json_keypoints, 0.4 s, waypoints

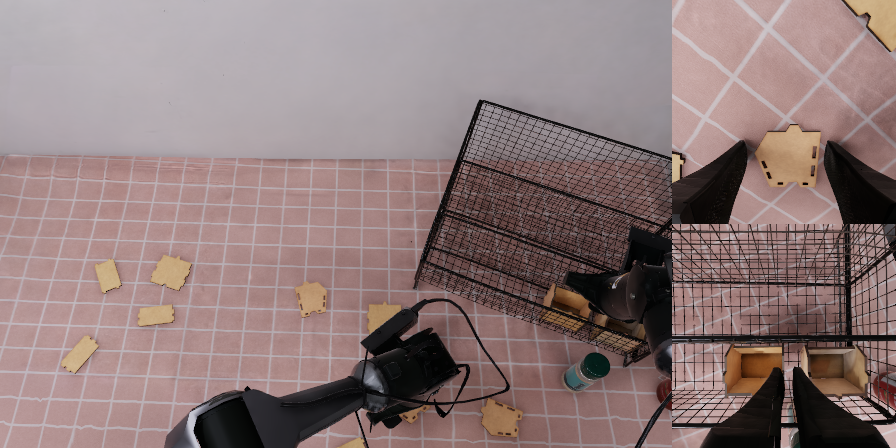R 326 -379 135, 30 -13 -94, -38 -92 1, 9. L 213 -99 13, 0 1 -100, 61 -79 -1, 62. Camera 18 8 939, 47 0 -88, 0 -100 1
{"right": {"points": [289.8, -363.0, 248.3, 331.7, -365.9, 135.0, 320.6, -392.5, 135.3]}, "left": {"points": [212.8, -100.5, 133.2, 237.9, -131.3, 12.8, 188.0, -66.5, 13.6]}}

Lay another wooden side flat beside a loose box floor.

{"right": {"points": [246.5, -344.6, 294.1, 301.5, -352.6, 186.8, 290.8, -378.7, 187.0]}, "left": {"points": [212.4, -101.5, 132.5, 236.6, -133.1, 12.3, 187.6, -69.2, 12.6]}}
